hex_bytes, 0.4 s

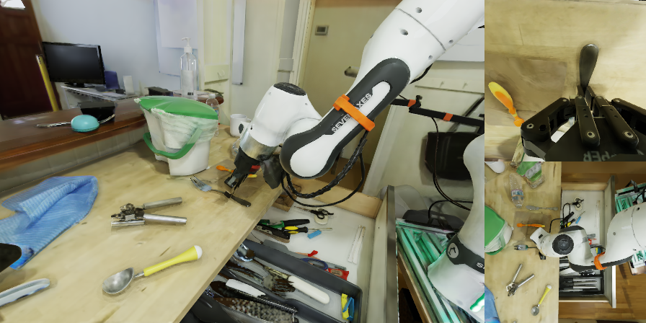R -17 391 571, -36 91 19, -47 -1 -88, 11. Camera 410, 2 45 89, 100 -5 0

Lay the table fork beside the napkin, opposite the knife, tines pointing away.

7FD7FE7FE80A8047FCAE8
